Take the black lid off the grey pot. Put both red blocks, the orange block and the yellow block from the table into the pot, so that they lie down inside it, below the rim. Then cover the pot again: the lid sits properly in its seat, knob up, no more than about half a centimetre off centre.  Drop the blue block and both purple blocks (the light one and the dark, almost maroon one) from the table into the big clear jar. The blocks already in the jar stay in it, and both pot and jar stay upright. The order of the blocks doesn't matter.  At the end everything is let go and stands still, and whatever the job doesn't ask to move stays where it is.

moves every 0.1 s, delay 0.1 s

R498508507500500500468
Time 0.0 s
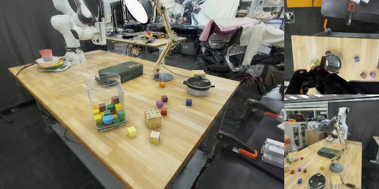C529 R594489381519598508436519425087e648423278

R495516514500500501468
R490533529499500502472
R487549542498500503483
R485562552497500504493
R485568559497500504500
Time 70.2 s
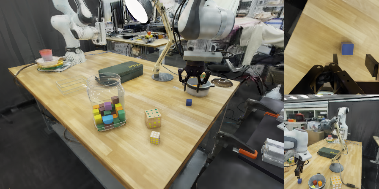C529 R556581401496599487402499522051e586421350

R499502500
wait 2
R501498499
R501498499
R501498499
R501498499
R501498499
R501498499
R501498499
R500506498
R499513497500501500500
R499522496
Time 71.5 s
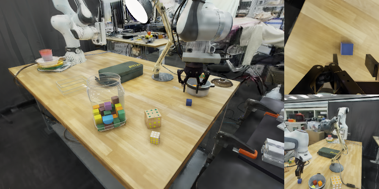C529 R556582401496599486403499523051e584423352

R500530496
R500532498
R500532500
R500528502
R499524503
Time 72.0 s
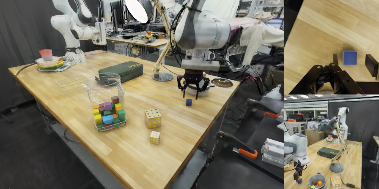C529 R556590399496599486403500525051e582426355

R499518504
R499513505
R499509505501498500460
R499506505501498500460
R499506504501498500460
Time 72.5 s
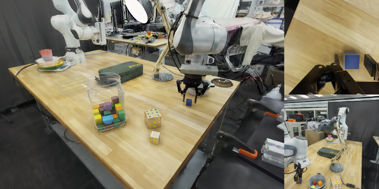C529 R556593399496599486403500525037e580429358

R500506503501498500463
R500506503501498500473
R501506502501499500476
R502495502500499500476
R504485502500499500476
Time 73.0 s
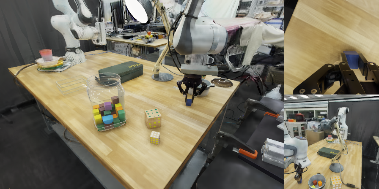C529 R556593399496599486403499524024e580428357

R493466499
R484447495
R468427488
R456414480
R451409473499502499490
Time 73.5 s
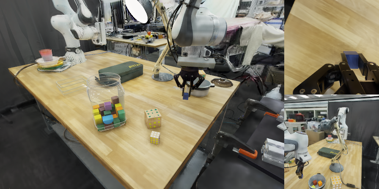C529 R550583401495599488402498522024e583424351

R451410470
R450417469501502498490
R449425470503502497490
R444435471504503496490
R440443472505503495490
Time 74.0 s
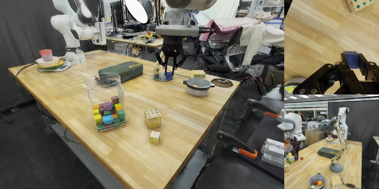C529 R524552392494599491402496521024e592413335

R433453473505503495490
R429460475506502495490
R426468477506503495490
R423475480505503494490
R421482482504503494490
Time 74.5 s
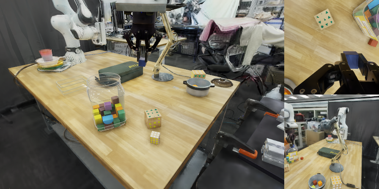C529 R498537382494600497402495521024e589413330

R418486483503503494490
R423494485502503494490
R428500486502503495490
R453516490502503495490
R476529493502503495490
